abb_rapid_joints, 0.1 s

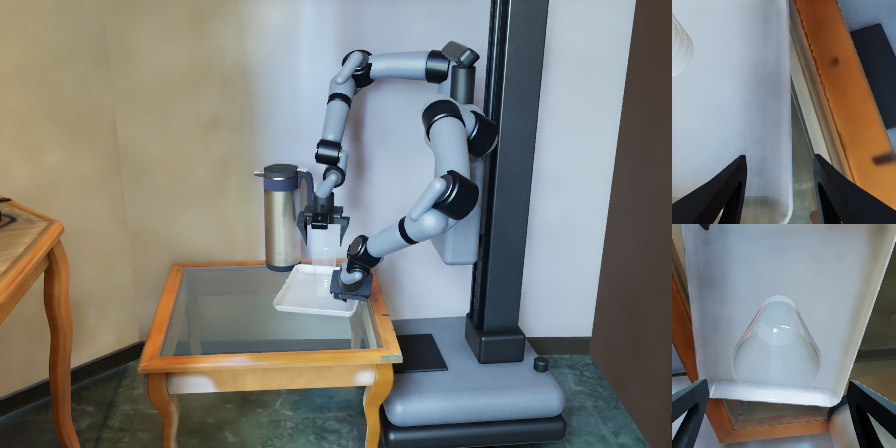R joints -91 19 -106 -99 74 49 -9, 332 -40 157, 1 -1 -100, 98 -19 1, 89. L joints -30 64 -70 -113 -2 2 -43, 263 83 42, -17 -58 -80, -96 29 -1, 41. Camera 493 1797 880, -10 -93 -34, -99 11 0
T_ROB_R: MoveAbsJ [-91.3,19.2,-105.7,-98.7,73.7,49.3,-9.3], vmax, fine, tool0;
T_ROB_R: g_MoveTo 89.3;
T_ROB_L: MoveAbsJ [-29.7,64.3,-69.9,-113.3,-1.6,2.0,-43.0], vmax, fine, tool0;
T_ROB_L: g_MoveTo 41.4;

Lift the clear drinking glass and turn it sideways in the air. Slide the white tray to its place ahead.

T_ROB_R: MoveAbsJ [-85.9,16.1,-106.9,-94.6,72.5,47.9,-6.8], vmax, fine, tool0;
T_ROB_L: MoveAbsJ [-27.1,60.0,-70.0,-110.6,-3.6,3.4,-42.3], vmax, fine, tool0;
T_ROB_L: g_MoveTo 41.6;
